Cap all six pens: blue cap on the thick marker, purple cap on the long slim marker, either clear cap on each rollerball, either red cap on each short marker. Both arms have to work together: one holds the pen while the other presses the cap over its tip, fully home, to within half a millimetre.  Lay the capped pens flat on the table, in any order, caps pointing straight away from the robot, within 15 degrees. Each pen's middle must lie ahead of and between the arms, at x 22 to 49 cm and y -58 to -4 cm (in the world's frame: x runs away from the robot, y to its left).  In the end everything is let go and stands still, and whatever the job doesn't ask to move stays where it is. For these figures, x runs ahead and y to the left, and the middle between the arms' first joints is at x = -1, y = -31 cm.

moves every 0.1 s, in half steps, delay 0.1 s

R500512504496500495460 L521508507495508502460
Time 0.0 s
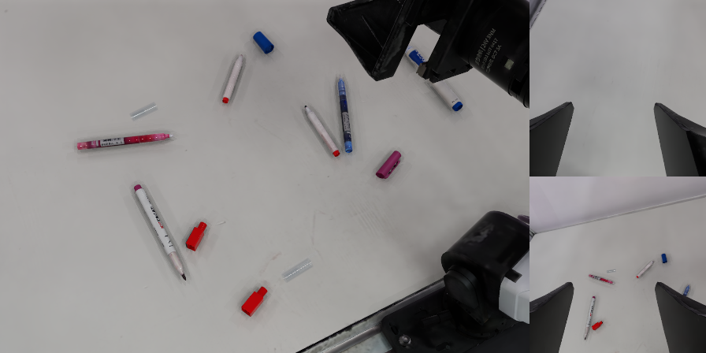C559 R517595353437503577574533559086 L396617289443540572574487566086

R497522510491500491460 L541514512489518503460
R497536514486498484460 L565524518482526504460
R494546517481496479480 L570530518478526504483
R495538511486494484485 L546522510482514504488
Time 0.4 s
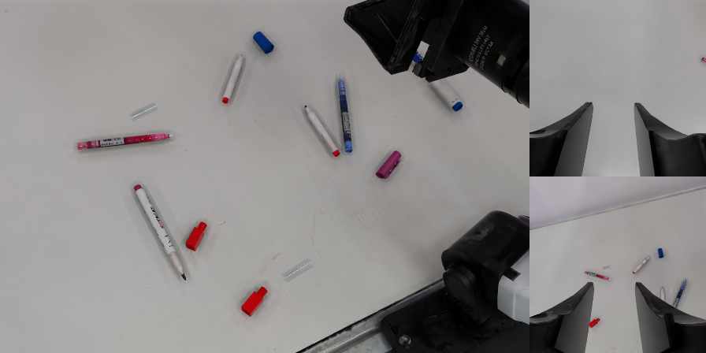C559 R518599355438510578576532556039 L405620292454544577584492554039

R492534507487492482494 L545516509485510503500
R492532507487492482500 L545510512488510505500
R495530509489494483500 L547504513491512504500
R497532514487494482500 L556504518491516504500
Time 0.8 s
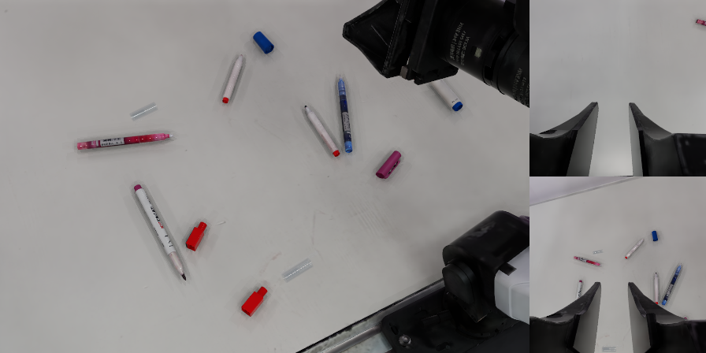C559 R516607357439524576578531554028 L416627295464553577591501542032

R500530513489496483500 L557500520492516503500
R498526512490494484500 L559496521493516501500
R495528513490494484500 L568500526493518501500
R496530516490494484500 L573502529494518499500
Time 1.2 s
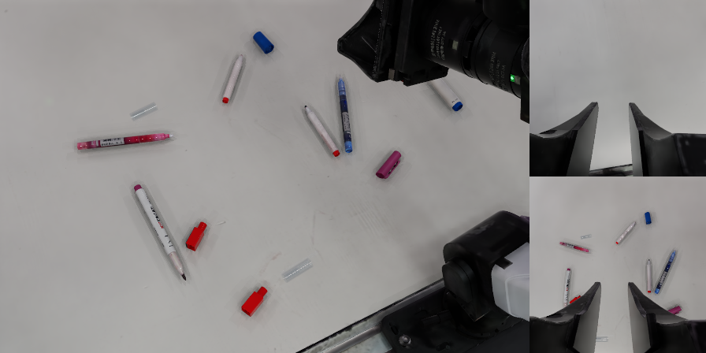C559 R516615360441537572581528552028 L425631297472560575595508529032

R498532517490496484500 L581502531493520496500
R497536519490496484500 L588500534494522495500
R497540519489496483500 L595498538496522491500
R498544521489496483500 L600498538497524489500
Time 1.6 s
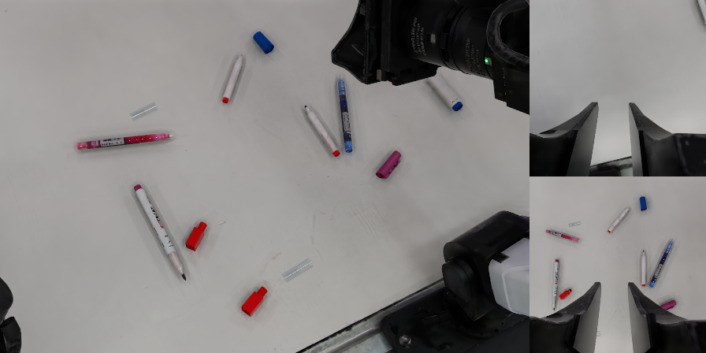C559 R515622363444547568583525550028 L436637300477566571597515516032

R501530516493496487500 L576490532499516488500
R500532518495496488500 L578490531499518488500
R499536520493496487500 L584488534499520488500
R495542522491496486500 L598498537496526491500
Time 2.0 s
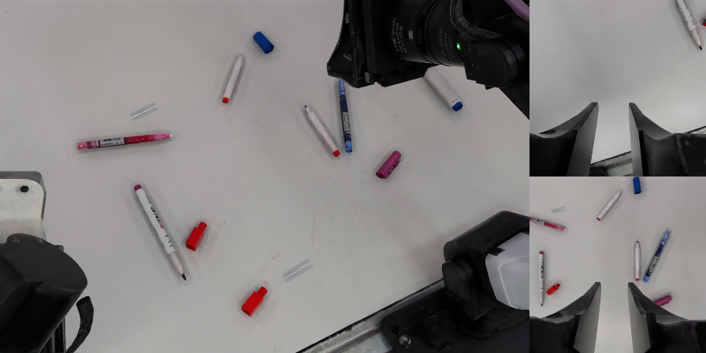C559 R515631365448558563584522549028 L447641304484571568598516506032

R496528521497496489500 L577494530497520492500
R497530523497498489500 L579494530497522492500
R498534526497498489500 L585494531497524492500
R498536530496498487500 L601500536495528493500
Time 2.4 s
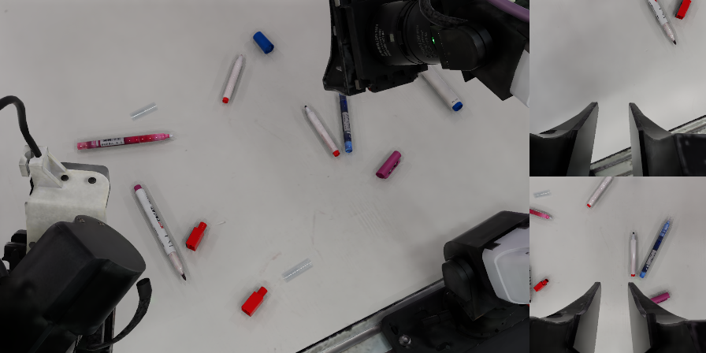C559 R514638367452567557585520549028 L457645307490576564599516496032

R498526526498498490500 L579496530496522494500
R500528527498498490500 L579498530495524493500
R501528530499500488500 L584496530495526493500
R499538533497500485500 L602502534492530494500
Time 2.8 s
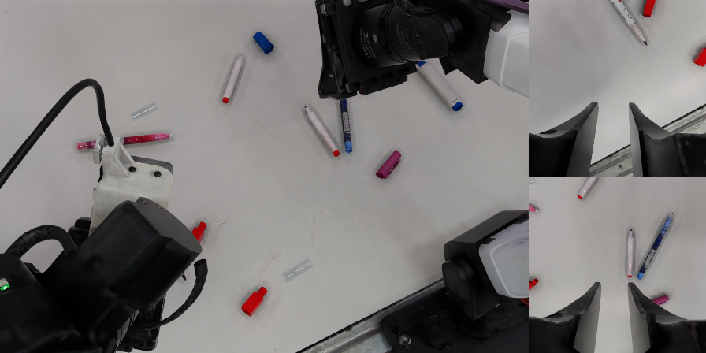C559 R514645369455573552585518549028 L467649310496580560598516485032

R500546534491500482500 L609510534487536495500
R499542533492498480500 L608514531484538496500
R499528533495498484500 L594506528488536494500
R495518536497498485500 L586506524487536495500
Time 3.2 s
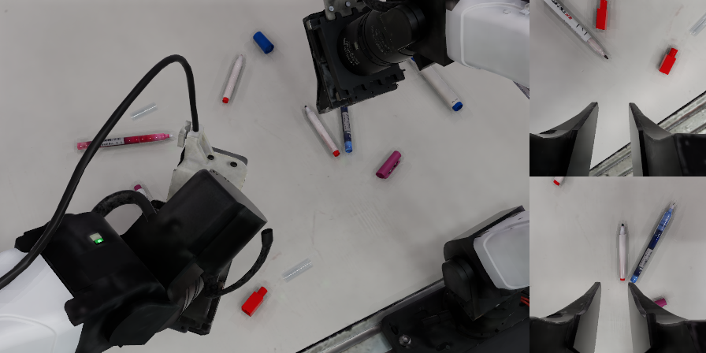C559 R514656371464583543587514547028 L480654315503585552594515470032

R493506539498498486500 L577504517487536495500
R491502538500498487500 L572502517487536495500
R493494530503498490500 L550498508490528497500
R497494523501498489500 L537498503488528501500
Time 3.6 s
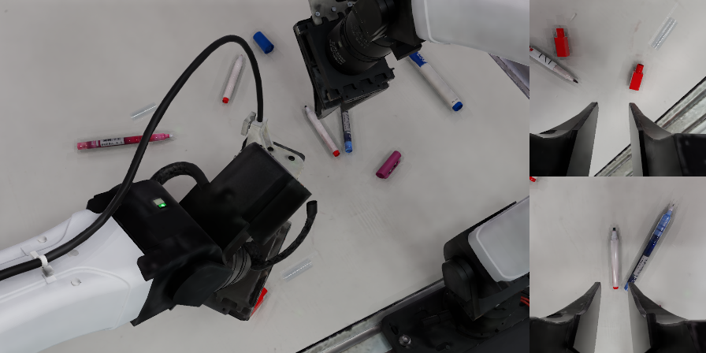C559 R515662373470588537588510547028 L491658318511589544589511456032

R497492519499496488500 L530498502487528500500
R495494518497496487500 L531498505487528500500
R496496512497496489500 L528500503488526501500
R497496505498496490500 L518502500488522501500
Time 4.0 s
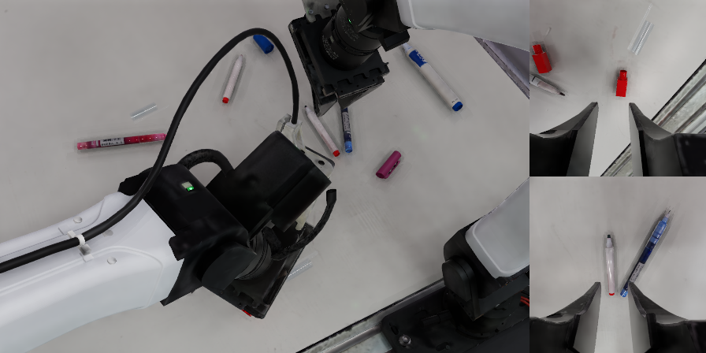C559 R515664376474590534588507546028 L496660318515592537584509446032

R497496505498496490500 L515500501491518500500
R496498507500496491500 L512500504491518500500
R495500509499496493500 L511502505492516498500
R495496509501496494500 L510498507494512499500
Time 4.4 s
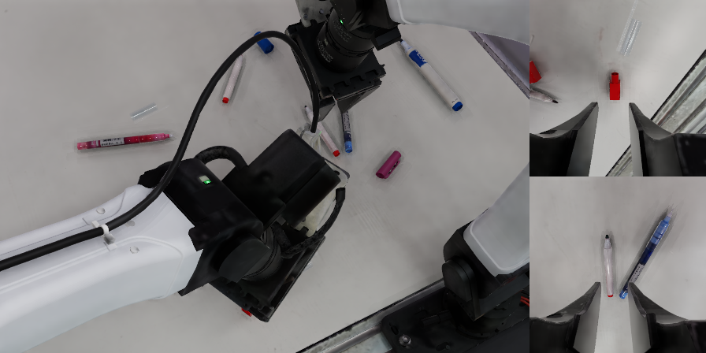C559 R515667375478592531588506547028 L498663318516594532579507439032

R495490509503496495500 L507494508496508498500
R495484511504496497500 L507486508499506497500
R495482511505496498500 L505484507
R495482511505496498500 L505484507
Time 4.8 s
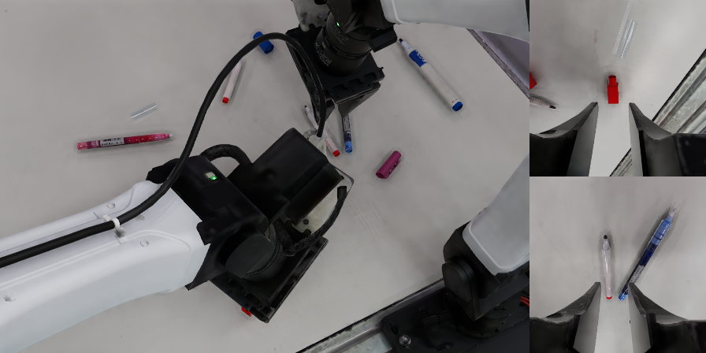C559 R515668375479593530588505547028 L498664318516594529577506436032

R495484509 L505484507
R495484509 L505484507
R498490504 L502488505
R500496500 L499494502
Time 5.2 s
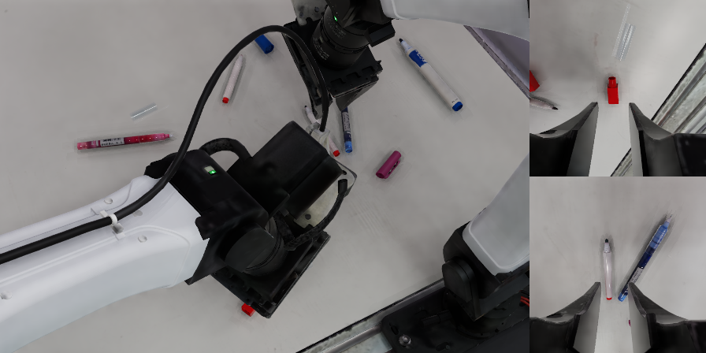C559 R514666377479592532588504548028 L499663319518594529576505435032

hold
hold
hold
hold
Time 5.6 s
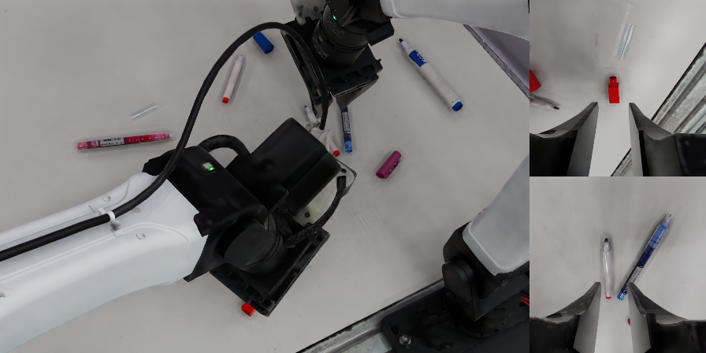C559 R514666376479593531587503548028 L499663319518594529576505435032

hold
R496516491 L495516493500496500500
R490530484 L489530487
R491534482 L487534486500494500500
R495542484 L489540487500494500500
R499542493 L497530496504494497500
R499542497499506502500 L504526502505494494500
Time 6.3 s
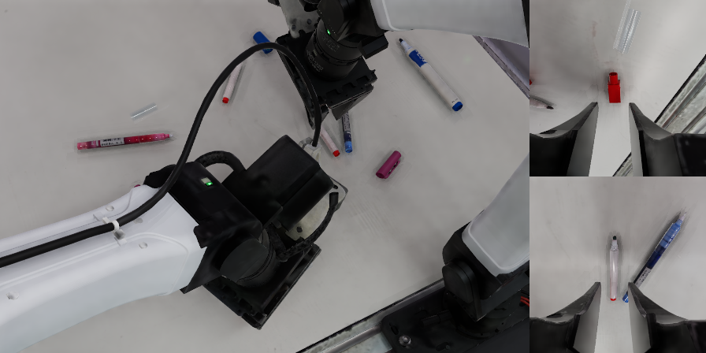C559 R513669374479593531586502551028 L497667317516595527576506435032

R499538497499506502500 L504524502505494496500
R500536496 L503524499504494497500
R500534496 L503526499502494496500
R500534496 L501530498501494498500
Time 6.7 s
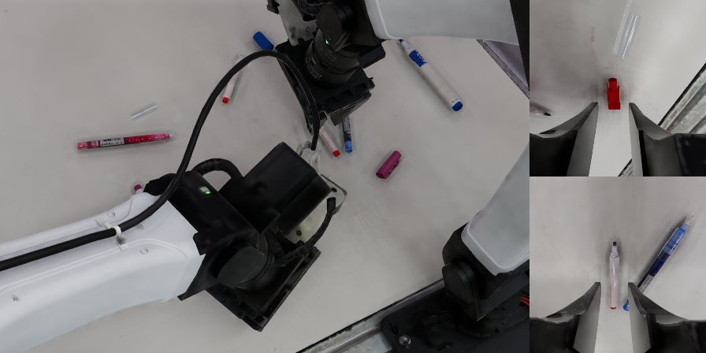C559 R513672374479593531586502551028 L497669317518594528576505435032

R503536495497506501500 L498534495500494500500
R503534495497506501500 L498536495500494500500
R503528495497506501500 L498534495500494500500
R504524493 L496532494499494502500
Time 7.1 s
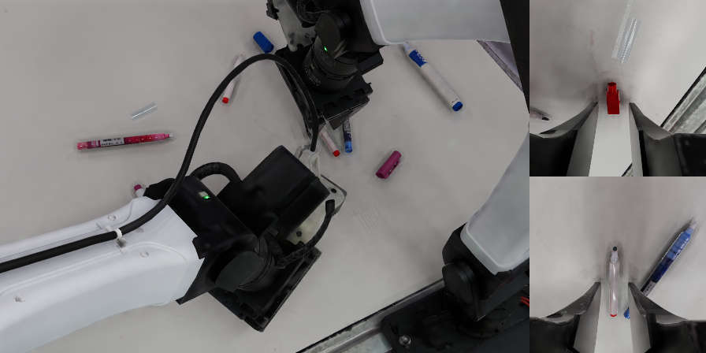C559 R513675374479593531586502551028 L497670317519594529576505435032

R504520493497506501500 L496528494499494502500
R505520491497506501500 L496526494497494501500
R505520491497506501500 L496526494497494501500
R505520491497506501500 L495526493497494501500
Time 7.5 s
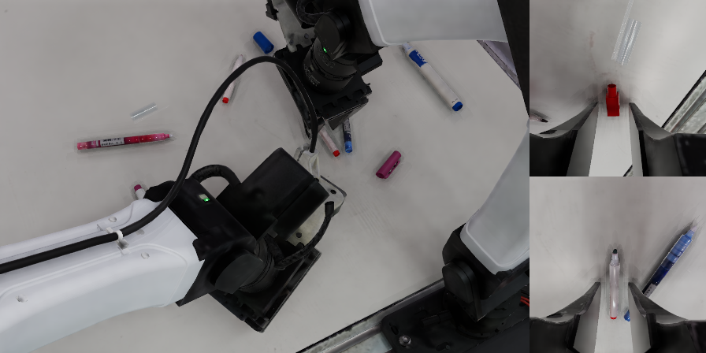C559 R513675375479592532586502551028 L498671318519594530576505436032

R505516491 L495524493
R504514493 L496516495
R505516491 L496516495
R505516491 L494516495
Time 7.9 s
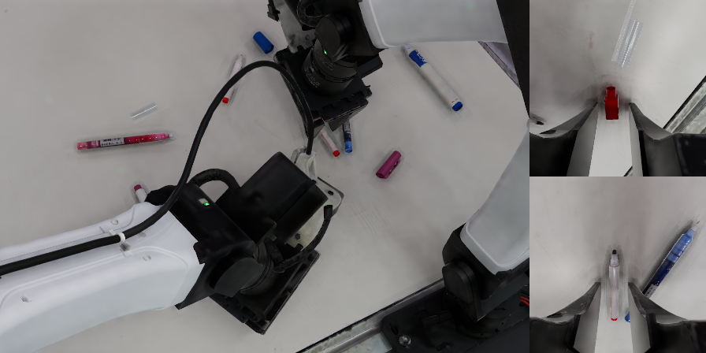C559 R513676375479592532587503549028 L498672318519593530578504437032

R505516491 L494516495
R505516491 L492516494
R505516491 L492516494
R505514491 L493516492
R505514491 L493516492
R505516491 L492514494
R505516491 L492516494
R503508495498500499472 L497508496499500502468
R500500500500500500472 L501500498500500500468
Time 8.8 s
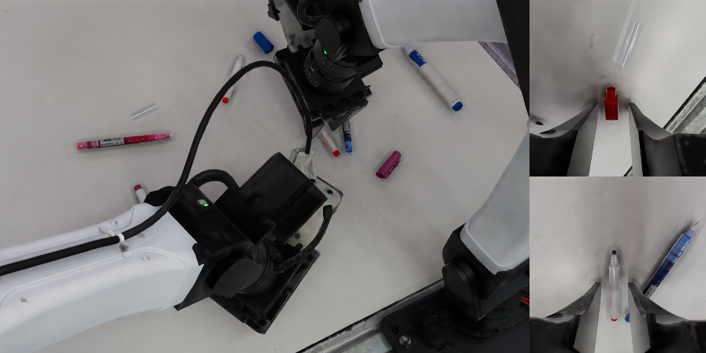C559 R513676375479592533587502549023 L498672318520593530578504438026

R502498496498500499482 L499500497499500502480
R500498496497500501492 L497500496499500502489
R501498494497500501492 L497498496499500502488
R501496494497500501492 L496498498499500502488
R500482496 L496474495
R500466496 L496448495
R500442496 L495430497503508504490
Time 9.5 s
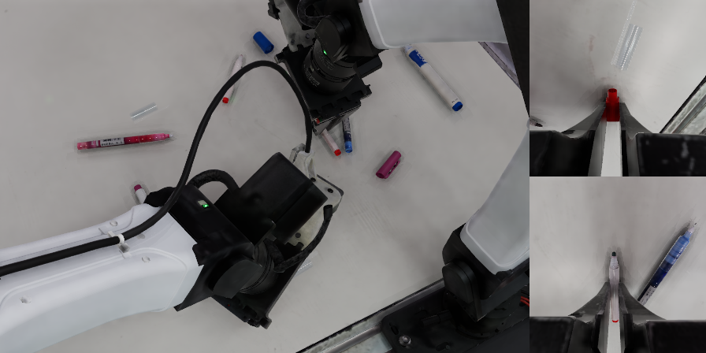C559 R513676375479592533587502549008 L498672318520593531579503438012

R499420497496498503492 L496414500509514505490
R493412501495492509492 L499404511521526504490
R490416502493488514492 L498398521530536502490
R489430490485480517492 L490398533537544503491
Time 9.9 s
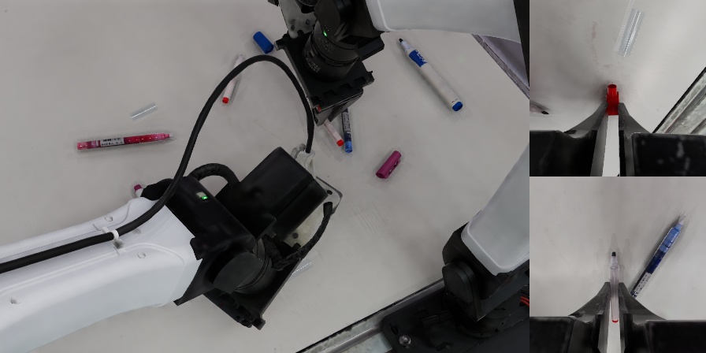C559 R512669375479593532587503550008 L496668317518594530576506435005

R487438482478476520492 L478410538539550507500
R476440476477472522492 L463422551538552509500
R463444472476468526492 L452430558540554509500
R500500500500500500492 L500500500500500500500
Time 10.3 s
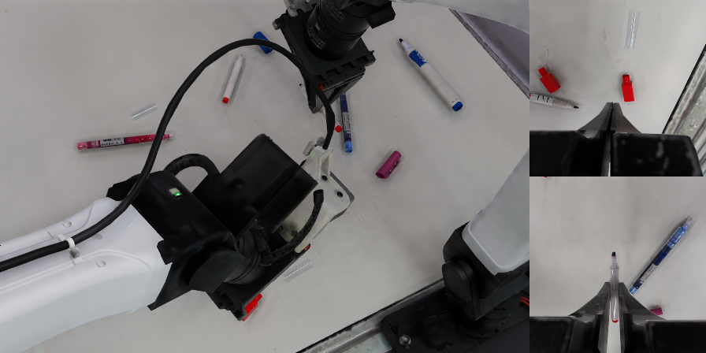C559 R510661374470593522582513556008 L494661320522590537561517422000

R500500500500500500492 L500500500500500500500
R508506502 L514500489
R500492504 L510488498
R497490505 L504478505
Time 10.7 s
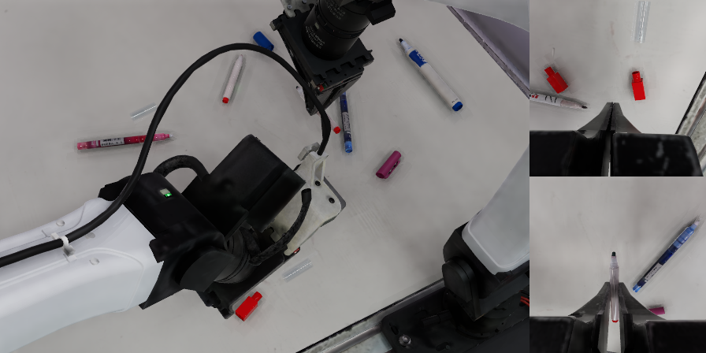C559 R510662373469593520581515557008 L492663320521591537559518421000

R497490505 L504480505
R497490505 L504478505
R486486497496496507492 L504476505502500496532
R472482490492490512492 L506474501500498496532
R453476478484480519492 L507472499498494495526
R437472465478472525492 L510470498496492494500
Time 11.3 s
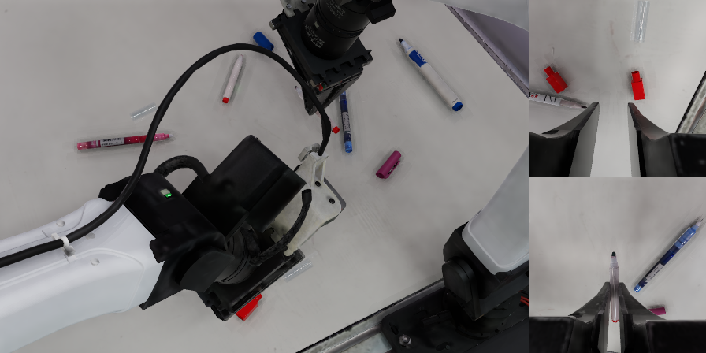C559 R509661372468593519580516557008 L492663320520591536559518421030

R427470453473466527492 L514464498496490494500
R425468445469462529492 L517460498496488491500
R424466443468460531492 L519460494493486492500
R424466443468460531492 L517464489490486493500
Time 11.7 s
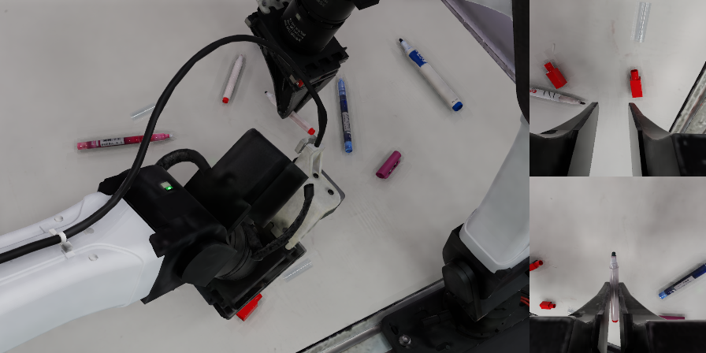C559 R499658368457590505571531564008 L492661320520591536563516424031

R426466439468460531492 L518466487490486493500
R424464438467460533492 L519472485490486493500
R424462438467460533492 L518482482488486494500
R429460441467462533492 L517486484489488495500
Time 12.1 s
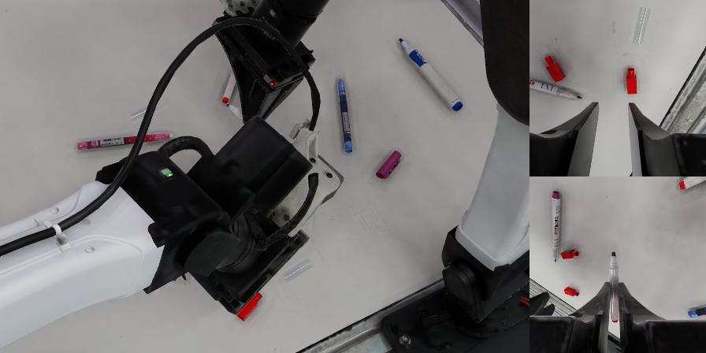C559 R489655361447584486556547568008 L493658319519592534569512429031

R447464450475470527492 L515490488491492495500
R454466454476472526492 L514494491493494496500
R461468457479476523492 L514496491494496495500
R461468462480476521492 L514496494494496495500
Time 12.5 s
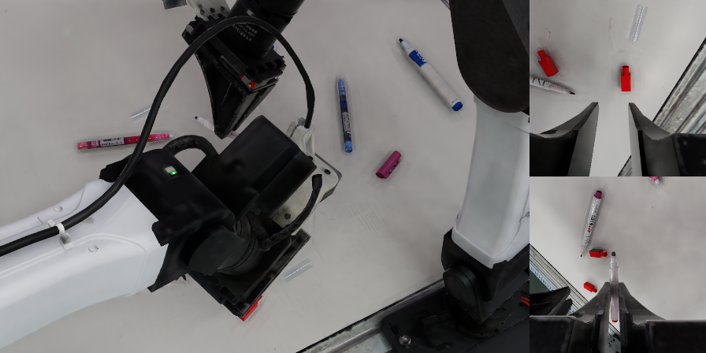C559 R482652356442576471543559569008 L494658318518593532573509432031

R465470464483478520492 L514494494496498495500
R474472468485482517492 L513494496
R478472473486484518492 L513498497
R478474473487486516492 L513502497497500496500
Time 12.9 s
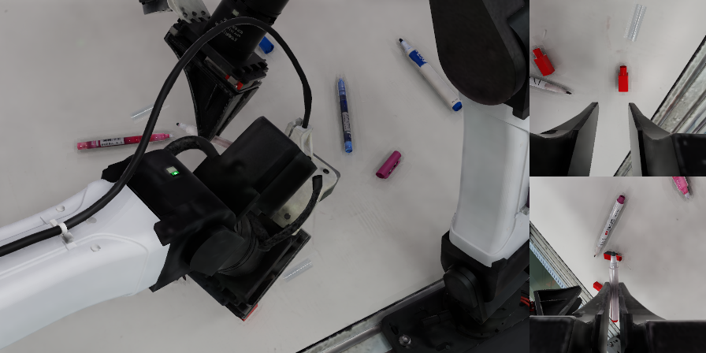C559 R478650353440571463534565568008 L494658317518593531574508433031

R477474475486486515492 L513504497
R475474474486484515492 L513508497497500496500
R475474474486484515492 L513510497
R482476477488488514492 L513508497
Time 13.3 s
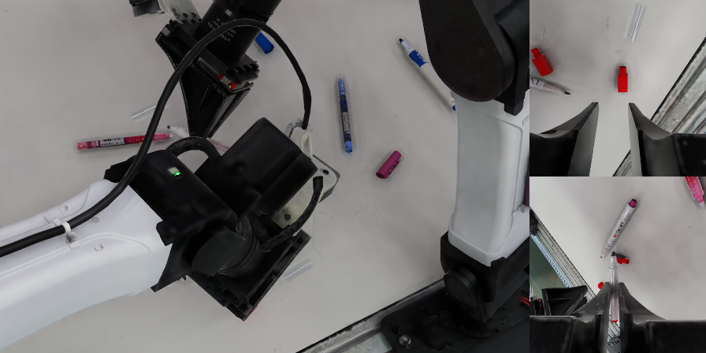C559 R476649351440568458530568567008 L494659317518593531575507434031

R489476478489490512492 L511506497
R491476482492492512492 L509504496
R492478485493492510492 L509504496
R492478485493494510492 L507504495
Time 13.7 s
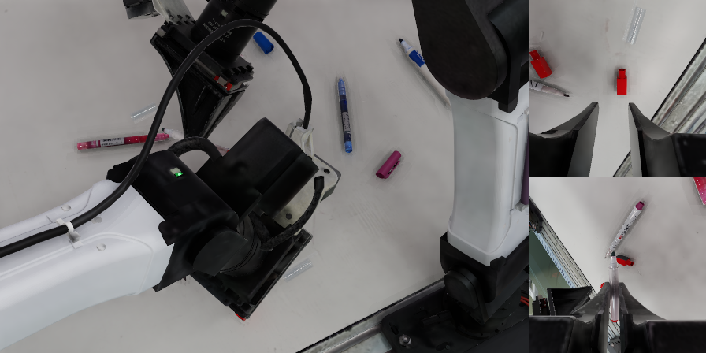C559 R475649350439566456527570566008 L495659318519593531575507434031

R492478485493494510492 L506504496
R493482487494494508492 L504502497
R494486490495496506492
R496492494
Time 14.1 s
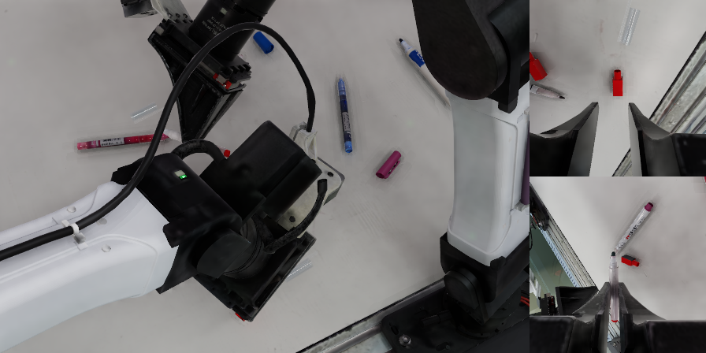C559 R474647349438563453524572565008 L495660317520593530574506434031

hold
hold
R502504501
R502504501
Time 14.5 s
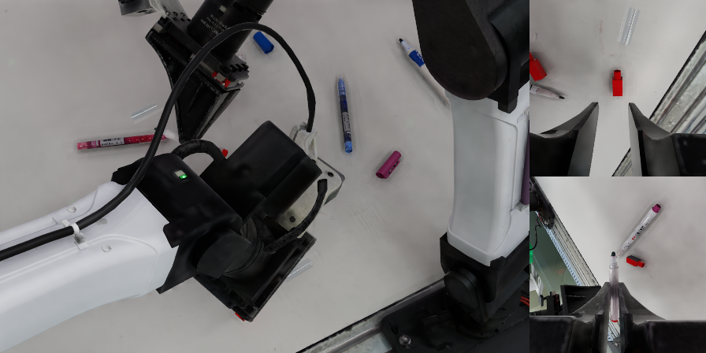C559 R474646348438561452522573565008 L495660317520593530575506434031

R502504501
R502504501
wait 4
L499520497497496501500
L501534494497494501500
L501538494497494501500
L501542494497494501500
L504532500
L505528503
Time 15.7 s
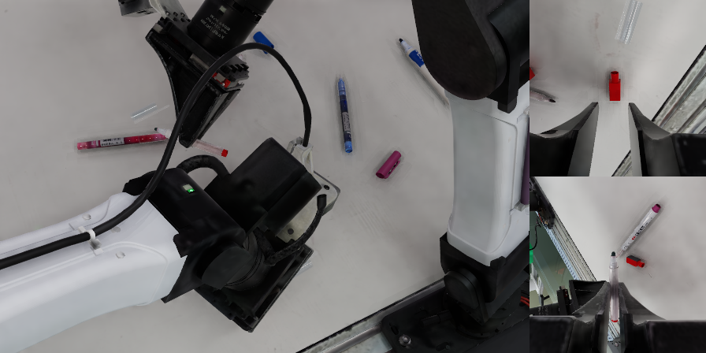C559 R474646348438561452522573564008 L495666316518594528576505435031

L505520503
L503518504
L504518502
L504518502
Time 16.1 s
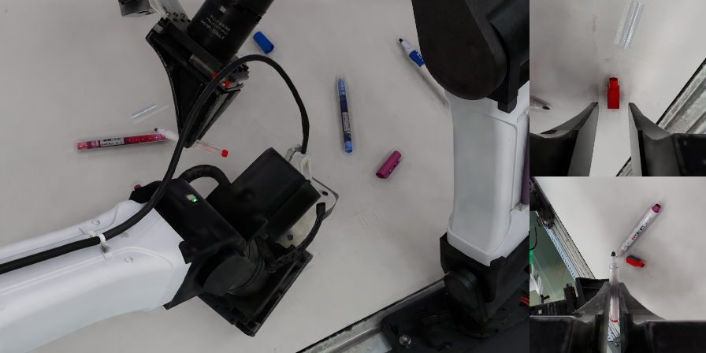C559 R474646348438561452522573564008 L495669316519594529577504436031

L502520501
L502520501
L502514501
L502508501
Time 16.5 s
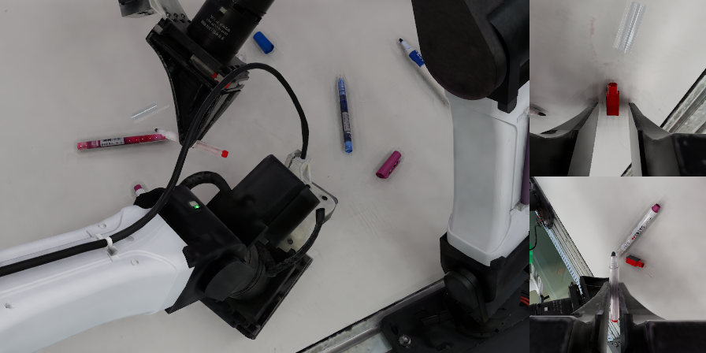C559 R474646348438561452522573564008 L495671316519594529577504436031

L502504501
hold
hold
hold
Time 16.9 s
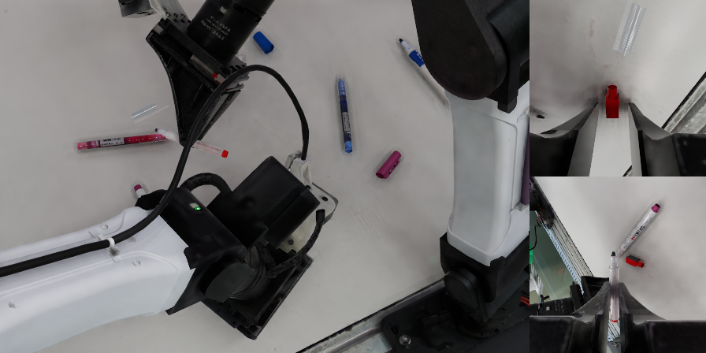C559 R474646348438562452522573565008 L496672316519594529577504436031

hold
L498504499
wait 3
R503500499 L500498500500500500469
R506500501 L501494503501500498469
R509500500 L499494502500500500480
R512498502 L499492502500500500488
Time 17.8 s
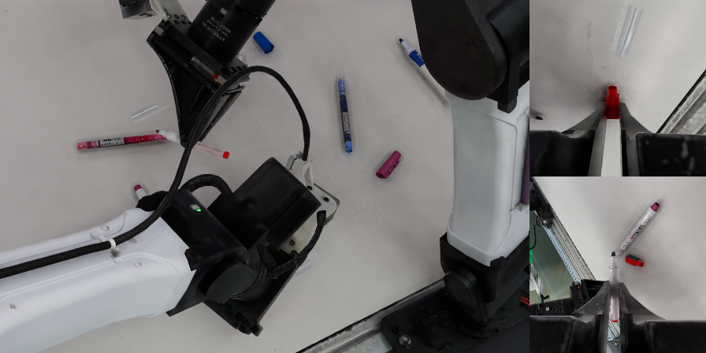C559 R474646348438562451523573564008 L496672316520594529577504436012

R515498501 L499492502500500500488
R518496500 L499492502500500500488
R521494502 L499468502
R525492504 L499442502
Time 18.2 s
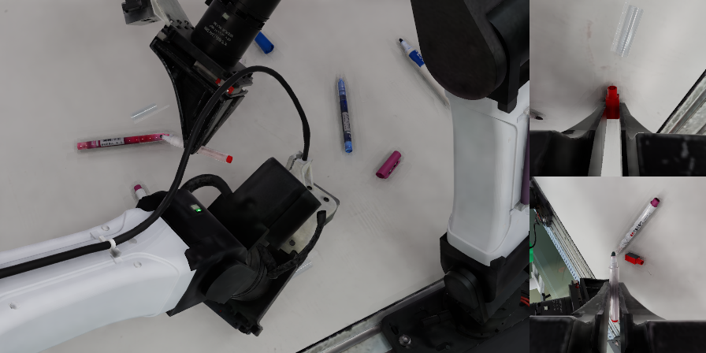C559 R475648347439562451523574563008 L496672316520594529577504436012

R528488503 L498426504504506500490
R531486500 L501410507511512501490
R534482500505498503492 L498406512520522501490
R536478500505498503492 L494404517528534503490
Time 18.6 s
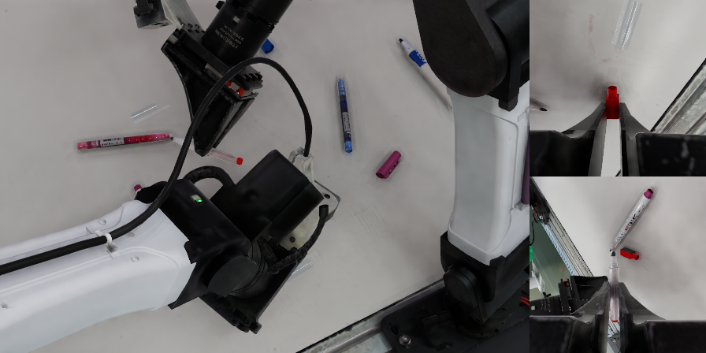C559 R478649348439562450525574563008 L496669315518594528576505435012

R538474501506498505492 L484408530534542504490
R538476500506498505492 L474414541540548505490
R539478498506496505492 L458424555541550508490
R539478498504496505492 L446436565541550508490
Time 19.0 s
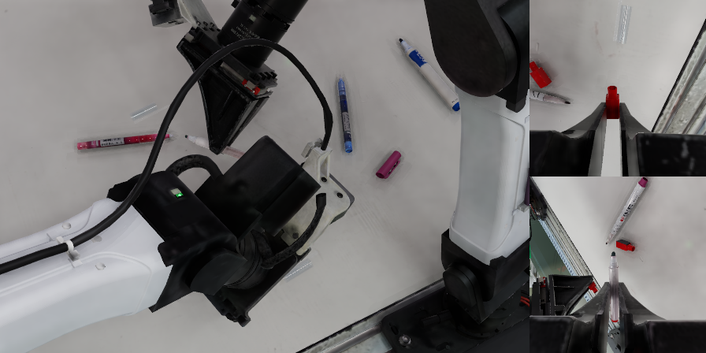C559 R482649349439562451524574563008 L495660317523591534563513423012

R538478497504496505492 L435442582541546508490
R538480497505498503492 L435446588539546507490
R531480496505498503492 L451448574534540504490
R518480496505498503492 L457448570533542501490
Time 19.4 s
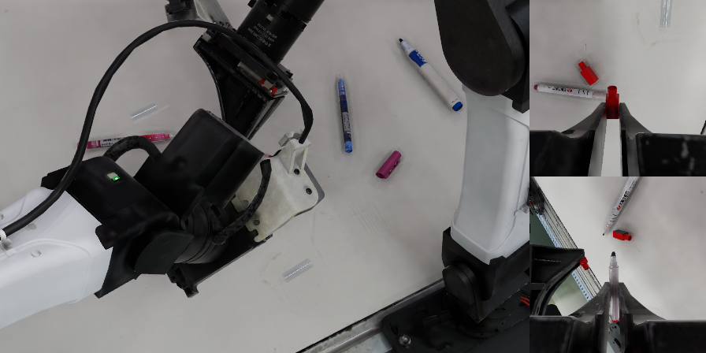C559 R487649349439562451524574563008 L485656326524588542547527416012

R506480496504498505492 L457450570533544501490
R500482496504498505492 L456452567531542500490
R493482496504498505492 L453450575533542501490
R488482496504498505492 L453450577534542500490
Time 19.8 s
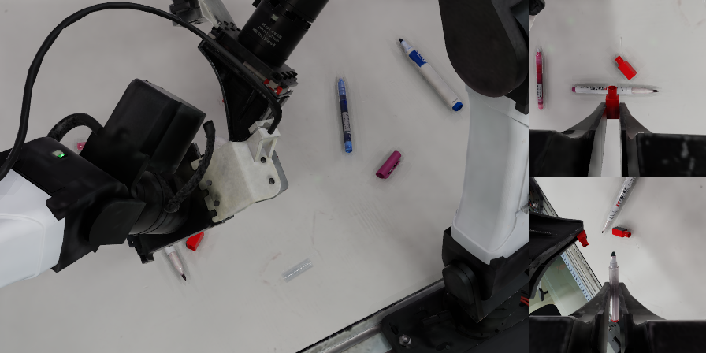C559 R487649349439562451524573563008 L477655334528584545533536413012

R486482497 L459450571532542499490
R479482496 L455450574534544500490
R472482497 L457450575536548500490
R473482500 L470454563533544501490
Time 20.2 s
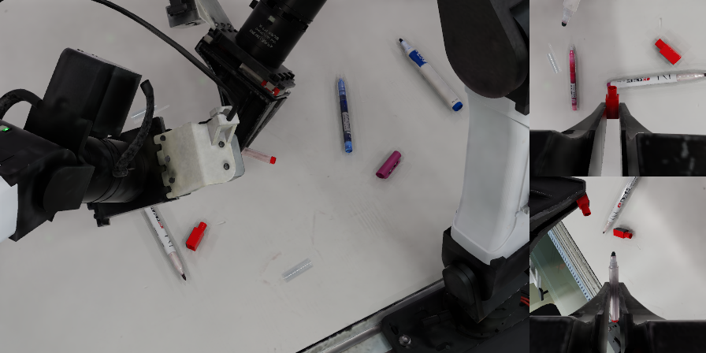C559 R486649348440563450524573564008 L468653344534580549519545413012

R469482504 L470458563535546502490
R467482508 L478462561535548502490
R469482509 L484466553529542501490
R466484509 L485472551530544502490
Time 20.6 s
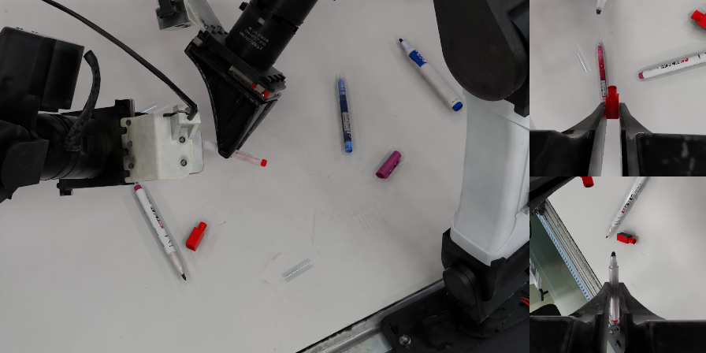C559 R484649347440563451524573564008 L461650351541575551504555416012

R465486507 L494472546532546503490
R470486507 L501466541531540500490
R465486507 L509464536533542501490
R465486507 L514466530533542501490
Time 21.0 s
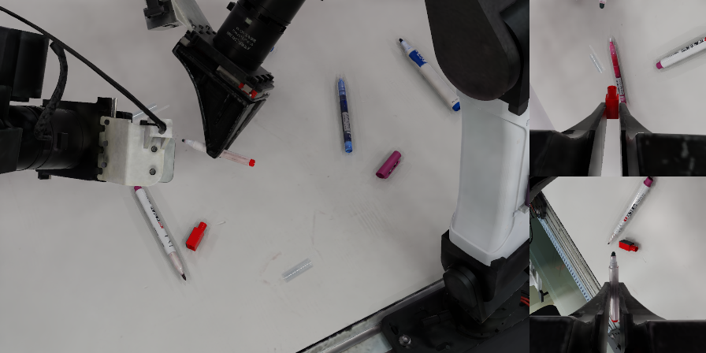C559 R481649347440563451524573564008 L457651355547572551490562422012

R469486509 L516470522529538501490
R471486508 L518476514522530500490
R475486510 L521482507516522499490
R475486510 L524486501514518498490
